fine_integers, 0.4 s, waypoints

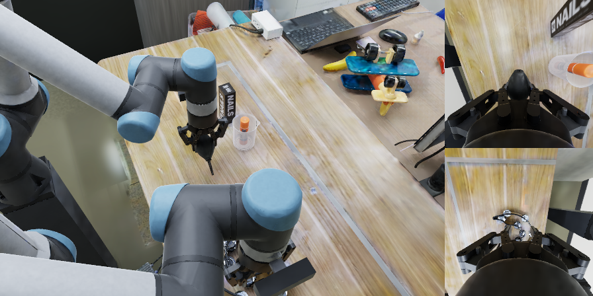R 433 -300 192, -1 0 -100, -100 0 1, 47. L 497 102 93, -1 0 -100, 99 -15 -1, 41. Camera 282 -475 866, 26 56 -79, 90 -43 0
43327,-29999,19225,22214,-22124,-62,4673,49662,10184,9287,-23763,-20474,37,4062

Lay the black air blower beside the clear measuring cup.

43318,-29996,19222,22219,-22127,-39,4685,55057,4749,9155,-14320,-27923,32,44
